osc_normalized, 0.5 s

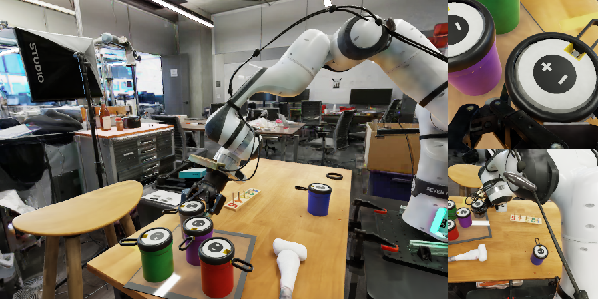R 639 322 61, 21 66 -72, 95 -31 -1, 75. Camera 251 832 426, 46 -86 -23, -88 -48 -1

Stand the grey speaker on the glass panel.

[0.000, 0.000, 0.000, 0.000, 0.000, 0.000, 0.14]
